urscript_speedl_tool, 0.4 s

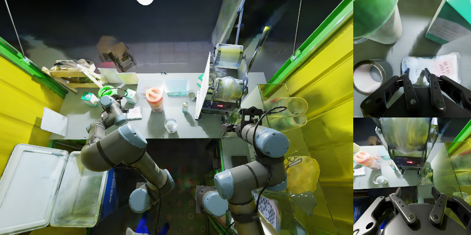R 280 681 240, 3 87 49, 100 -1 -5, 88. L -437 1080 491, -2 98 19, 99 0 13, 45. Camera 1117, -1 92 38, 100 1 0

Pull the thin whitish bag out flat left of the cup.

speedl(in_tool([0.000, 0.000, 0.000, 0.00, 0.00, 0.00]), a=5) # right
rq_move(0) # right
speedl(in_tool([-0.001, 0.000, 0.008, 0.00, 0.00, 0.00]), a=5) # left
rq_move(245) # left
